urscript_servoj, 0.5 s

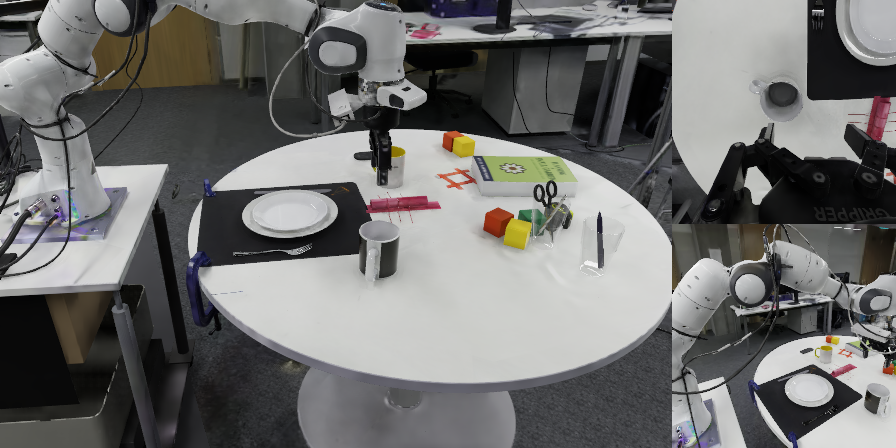R joints -24 43 10 -71 -8 114 -14, 717 -224 209, 1 0 -100, 0 100 0, 87. Camera 549 -1298 734, 6 86 -51, 100 -7 0
servoj([-0.4257, 0.7534, 0.1796, -1.2383, -0.1377, 1.9925, -0.2513])
rq_move(1)

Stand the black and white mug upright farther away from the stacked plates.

servoj([-0.4393, 0.7199, 0.1856, -1.2951, -0.1319, 2.0120, -0.2559])
